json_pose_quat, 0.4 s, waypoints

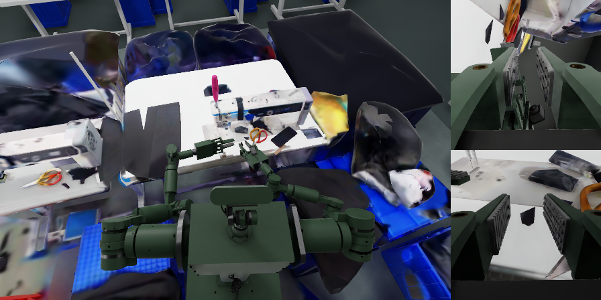R 606 -82 30, 86 35 -38, 38 -92 0, 34. L 599 -11 66, 34 -93 -10, 28 0 96, 20. Camera -188 42 1182, 55 -1 -83, -3 -100 -1
{"right": {"position": [0.606, -0.082, 0.030], "rotation": [0.109, -0.813, -0.162, -0.548], "gripper": 0.034}, "left": {"position": [0.599, -0.011, 0.066], "rotation": [0.669, 0.708, 0.225, 0.028], "gripper": 0.020}}

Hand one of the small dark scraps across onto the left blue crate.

{"right": {"position": [0.620, -0.078, 0.019], "rotation": [0.108, -0.814, -0.164, -0.547], "gripper": 0.030}, "left": {"position": [0.599, -0.011, 0.067], "rotation": [0.668, 0.709, 0.224, 0.028], "gripper": 0.019}}
